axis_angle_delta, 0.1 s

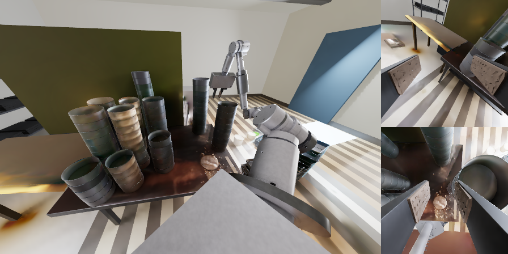R 526 -690 523, 33 -16 -93, -50 -86 -3, 36. L 437 431 262, 93 -2 -38, 10 -95 31, 78. Base. Head -40 32. Camera 62 -36 747, 64 -55 -54, -65 -76 1

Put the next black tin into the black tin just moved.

right position: -0.8 -3.3 0.2; rotation: -0.03 0.04 -1.00 1.7; gripper: 3.6
left position: 0.0 0.0 0.0; rotation: -0.63 -0.78 0.00 0.1
base: 0.0 0.0 0.0
